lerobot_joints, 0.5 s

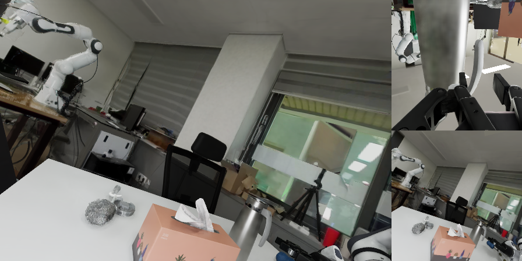R joints -69 70 29 -93 53 98 -149, 552 -159 139, 44 90 4, -90 44 0, 36. Camera 41 470 308, 95 -31 8, -31 -84 44
{"j1.pos": -68.5, "j2.pos": 69.8, "j3.pos": 29.1, "j4.pos": -93.1, "j5.pos": 52.9, "j6.pos": 97.9, "j7.pos": -149.3, "grip.pos": 43}

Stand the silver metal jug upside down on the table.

{"j1.pos": -66.2, "j2.pos": 69.2, "j3.pos": 32.0, "j4.pos": -98.4, "j5.pos": 55.5, "j6.pos": 104.6, "j7.pos": -151.7, "grip.pos": 43}
